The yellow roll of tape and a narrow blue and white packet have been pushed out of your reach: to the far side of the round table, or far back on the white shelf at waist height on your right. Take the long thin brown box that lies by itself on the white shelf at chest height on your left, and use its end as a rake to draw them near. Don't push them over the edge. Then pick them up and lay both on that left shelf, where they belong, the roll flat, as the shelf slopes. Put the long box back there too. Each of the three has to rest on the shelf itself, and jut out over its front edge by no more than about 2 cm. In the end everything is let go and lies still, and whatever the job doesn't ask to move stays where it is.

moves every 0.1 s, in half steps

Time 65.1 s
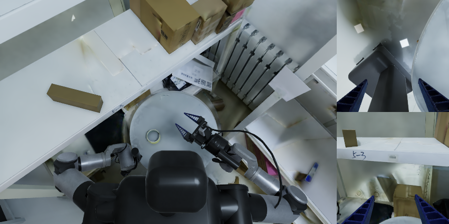C570 R512745331421497561561503579066e614731240 L446841285495600494564507576084e396734272

R546518495499508498500
R546518495499510498500
R560522494498512496500
R571528489496516495500
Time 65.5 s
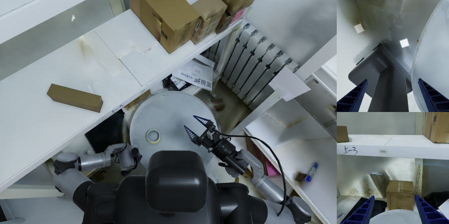C570 R523749330426499567567503574066e615728230 L446841285495600494564507576084e396734272

R548518495497510497500
R547514493497510497500
R561518491496514495500
R571524487495516493500
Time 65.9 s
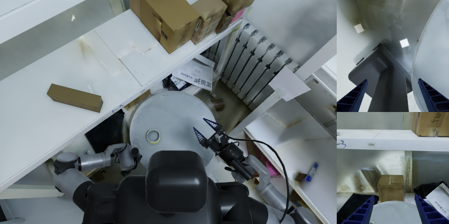C570 R536754328433504574574503567066e614724221 L446841285495600494564507576084e396734272

R544514492498510496500
R546514491497512497500
R562516486494516496500
R571520482494518496500
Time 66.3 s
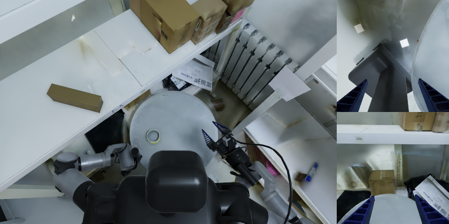C570 R548757326441508580580503559066e613720213 L446841285495600494564507576084e396734272

R545512489497510497500
R547514488496512495500
R561514485494516496500
R572518480494518496500
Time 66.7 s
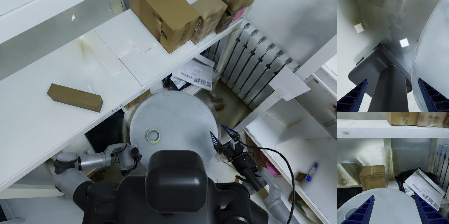C570 R559760323449512585586502551066e611716206 L446841285495600494564507576084e396734272

R546512486497512497500
R548514486494512496500
R560514483491516495500e491472474
R571516478491520495500
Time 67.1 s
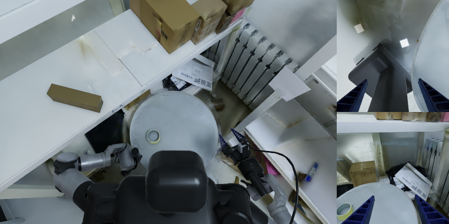C570 R570763320459517589591502542066e609712200 L446841285495600494564507576084e396734272

R546510485494512496500
R547510484494512496500
R561514480492516497500
R571518474492520497500
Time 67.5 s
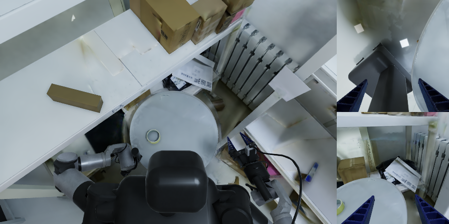C570 R581765316468522592595502532066e606708195 L446841285495600494564507576084e396734272

R549512483494514496500
R549510481492514497500
R560510476492516497500
R571514472490520498500
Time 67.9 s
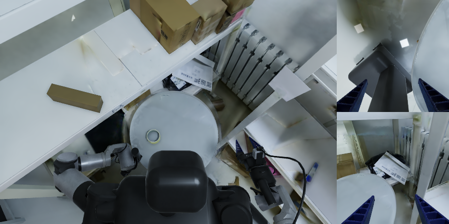C570 R592767312479528594598502522066e603705191 L446841285495600494564507576084e396734272

R549512481493514499500
R546510480495512498500
R561512474493516499500
R572514469490520498500
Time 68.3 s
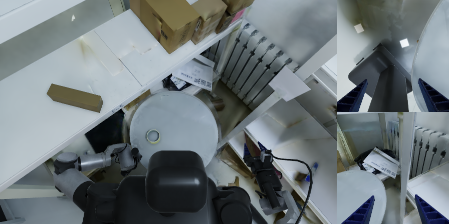C570 R603769307489533594599502511066e601702189 L446841285495600494564507576084e396734272

R548510479493514499500
R548510479493514499500
R561512474491518500500
R571514467490520498500
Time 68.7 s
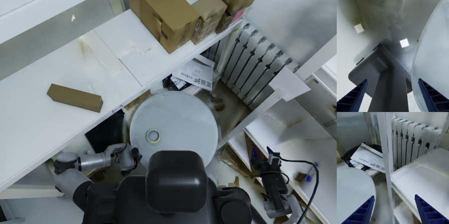C570 R614771303500538592600501500066e599700187 L446841285495600494564507576084e396734272

R547510478495512498500
R547510478494512501500
R560510472492518501500
R571514467491520500500
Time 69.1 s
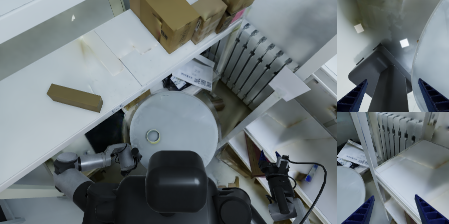C570 R625774298509543590599502489066e599698186 L446841285495600494564507576084e396734272

R547510478496512500500
R546510476496512500500
R557510471494516501500
R570514465491520500500
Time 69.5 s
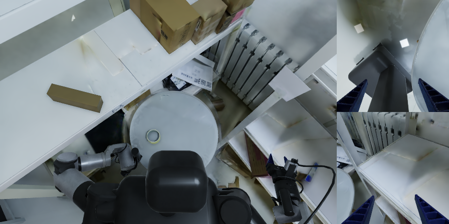C570 R636776293519546587598501478066e599697186 L446841285495600494564507576084e396734272

R546508476493514499500
R546508476494514501500
R557510471494516502500
R569514464492518501500
